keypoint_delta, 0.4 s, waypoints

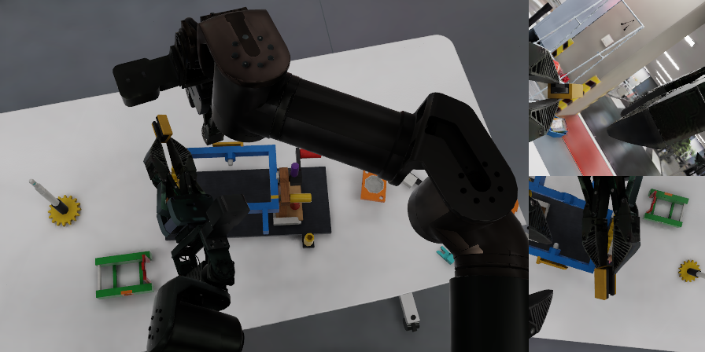R -103 788 410, -19 98 7, -35 -14 93, 52. L -173 835 389, -35 4 93, 77 58 26, 17. Camera 1099, 0 93 37, 100 0 0

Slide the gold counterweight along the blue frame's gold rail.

R500499500502502497498500505 L531522504489460497511478501
